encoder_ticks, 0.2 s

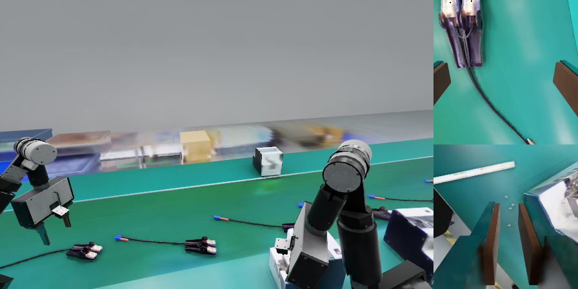R joints 160 -102 -106 -99 34 152 -17, 465 -162 180, 18 13 -98, 91 -40 11, 12. L joints -145 -71 115 -90 -44 132 68, 648 524 146, 0 0 -100, -99 17 0, 70. Torso joints 496. Base. Camera 117 -1 626, 94 1 -34, 0 -100 -2
3871,886,844,927,2431,3782,1854,12,396,1246,3352,1025,1549,3549,2819,70,496,0,0,2048

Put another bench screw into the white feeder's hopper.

3868,891,829,931,2436,3772,1824,11,396,1246,3352,1025,1549,3549,2819,69,496,0,0,2048
